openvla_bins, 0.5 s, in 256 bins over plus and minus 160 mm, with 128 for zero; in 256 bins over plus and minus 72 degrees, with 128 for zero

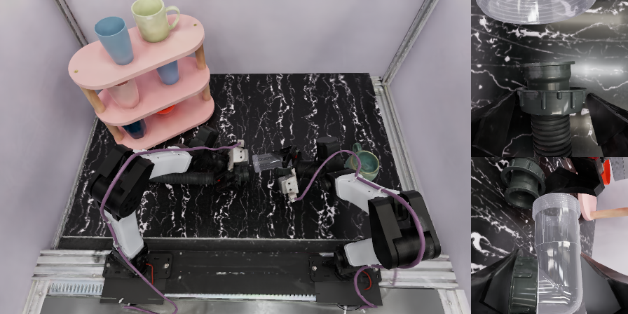R 126 21 964, -89 -1 46, -23 -86 -45, 64. L 4 65 1031, 80 29 52, 2 86 -52, 87. Camera 953, -3 -50 -87

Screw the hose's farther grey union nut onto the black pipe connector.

128 128 128 128 128 128 68 128 129 129 128 128 128 66
